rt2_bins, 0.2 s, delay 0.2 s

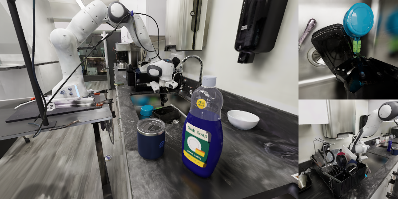R 595 -103 72, 4 20 -98, 21 96 21, 3. Camera 89 -971 464, 39 86 -33, 91 -41 0

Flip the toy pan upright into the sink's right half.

0 128 132 119 128 128 130 203
